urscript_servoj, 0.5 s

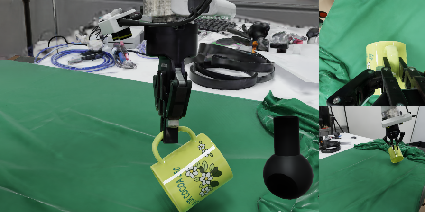R joints -7 15 -6 -133 -11 132 47, 434 -139 131, -28 -10 -95, 75 60 -28, 18. Camera -152 -398 459, 83 39 -40, 42 -91 0
servoj([-0.1285, 0.2549, -0.1124, -2.3157, -0.1839, 2.3070, 0.8135])
rq_move(204)

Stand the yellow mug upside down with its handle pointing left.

servoj([0.0669, 0.2631, -0.1683, -2.3737, -0.4873, 2.3717, 1.5613])
rq_move(255)
